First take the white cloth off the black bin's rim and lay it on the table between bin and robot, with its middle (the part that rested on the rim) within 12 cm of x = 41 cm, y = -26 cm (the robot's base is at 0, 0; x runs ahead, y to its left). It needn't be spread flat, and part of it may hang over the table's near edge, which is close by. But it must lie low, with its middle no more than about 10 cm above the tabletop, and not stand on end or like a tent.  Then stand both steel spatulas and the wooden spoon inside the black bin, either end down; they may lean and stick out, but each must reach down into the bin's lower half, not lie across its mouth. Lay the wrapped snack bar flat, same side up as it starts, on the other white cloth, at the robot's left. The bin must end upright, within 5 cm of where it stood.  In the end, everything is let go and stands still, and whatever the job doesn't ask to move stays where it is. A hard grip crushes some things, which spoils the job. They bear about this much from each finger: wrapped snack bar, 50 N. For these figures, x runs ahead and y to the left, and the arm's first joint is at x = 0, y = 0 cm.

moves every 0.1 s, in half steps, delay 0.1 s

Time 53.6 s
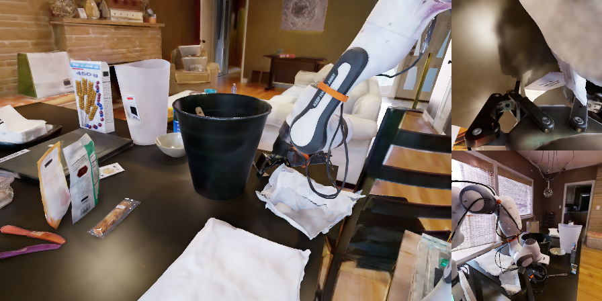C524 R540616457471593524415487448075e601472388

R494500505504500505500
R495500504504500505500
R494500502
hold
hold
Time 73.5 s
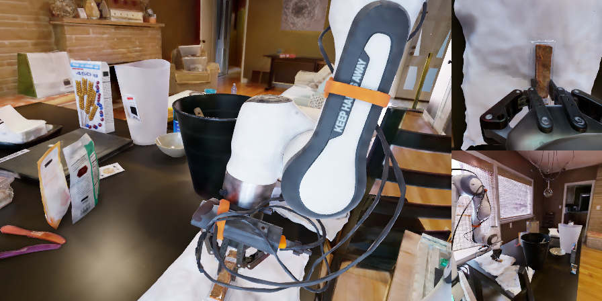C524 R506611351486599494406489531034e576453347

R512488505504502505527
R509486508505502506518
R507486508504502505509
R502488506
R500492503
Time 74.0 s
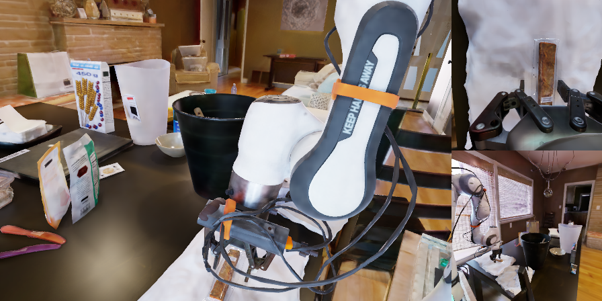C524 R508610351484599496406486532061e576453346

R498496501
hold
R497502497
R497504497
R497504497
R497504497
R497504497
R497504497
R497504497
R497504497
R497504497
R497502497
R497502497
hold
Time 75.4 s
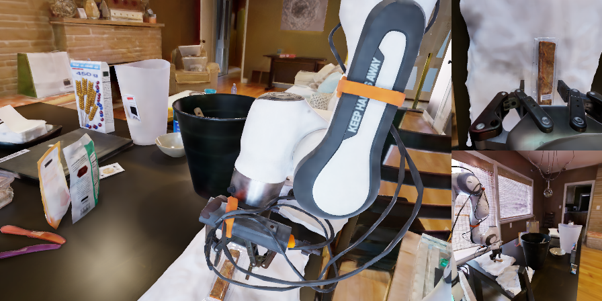C524 R508609351484599496406486531061e577452345

hold
R498500504
R498500504
hold
hold
hold
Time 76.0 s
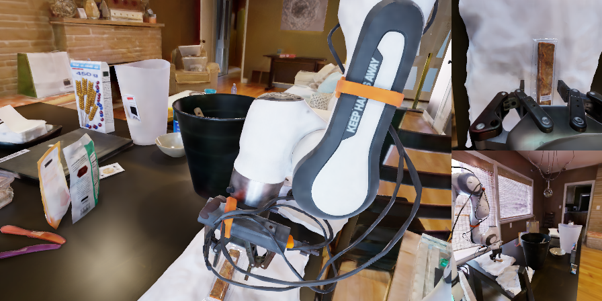C524 R508610351484599496406486532061e577452345

hold
hold
hold
R501484502
R501468502
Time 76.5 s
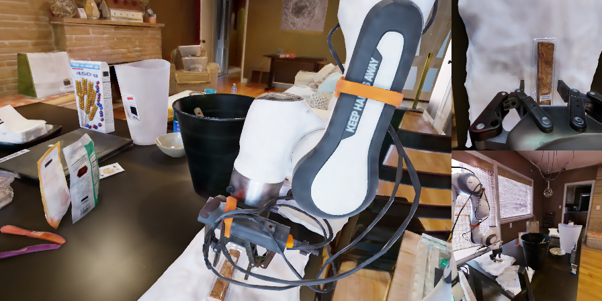C524 R508609351484599496406486532061e579452344

R501446507
R503428516
R499412527507496496500
R496402532509496495500
R489404536509494495500
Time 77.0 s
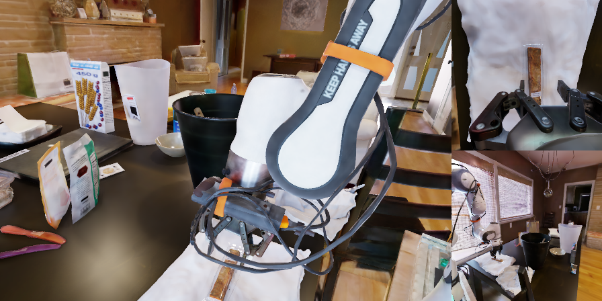C524 R504599352482598493407486534061e585449338

R480408538510494497500
R476420536509496498500
R475434532506496498500
R485456523
R496474517
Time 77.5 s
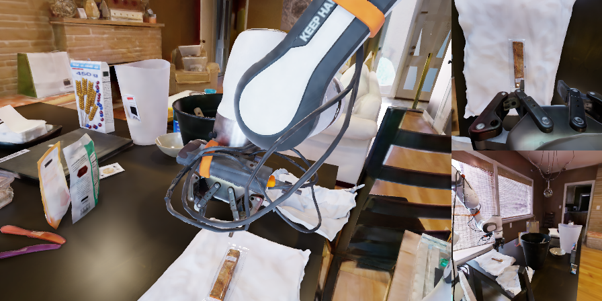C524 R498586357483598496407485532061e590446325

R505486512
R511492509
R509492508
R509492508
R508492509
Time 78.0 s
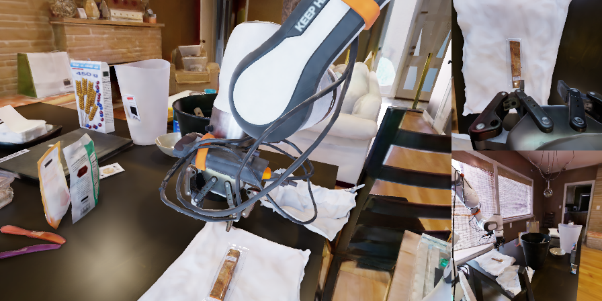C524 R498586357483599496406486532061e590446324

R507492508
R504494505
hold
hold
R499502496
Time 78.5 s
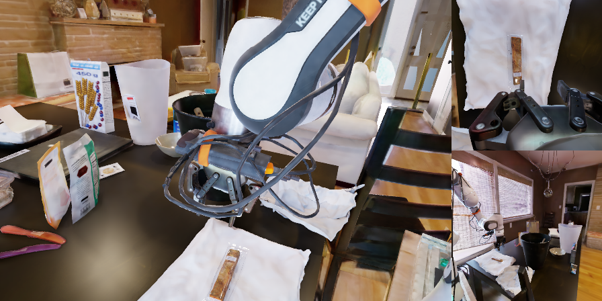C524 R499584359484599497406486531061e591446322

R499502496
R499502496
R500502497
hold
hold
hold
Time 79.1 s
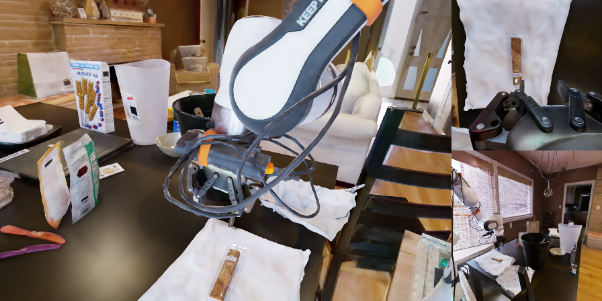C524 R499584358484599497406486531061e591446322

hold
R500504497
R500504497
hold
hold
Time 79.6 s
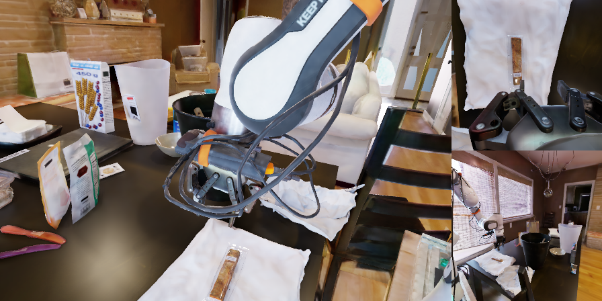C524 R499584358484599497406486531061e591446322

hold
hold
hold
hold
hold
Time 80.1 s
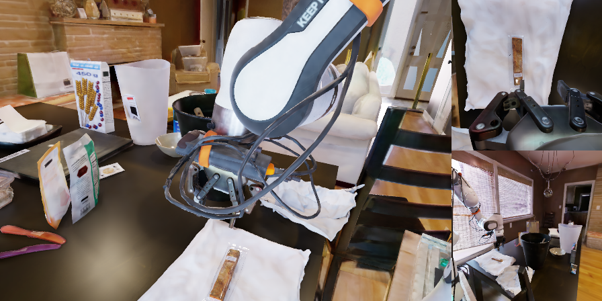C524 R499585358484599496406486531061e591446322

done
